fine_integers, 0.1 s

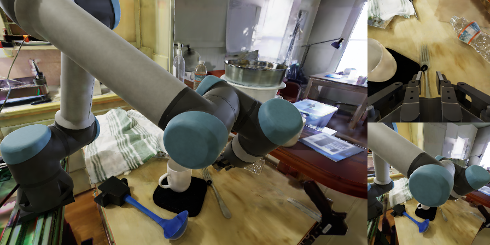R 472 -327 125, 21 50 -84, 91 -42 -2, 23. Camera 103 -602 495, 53 71 -46, 82 -58 5
47221,-32745,12457,-23076,-14722,-6676,2306

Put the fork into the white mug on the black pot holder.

46279,-33406,7493,-22416,-15241,-7003,2308
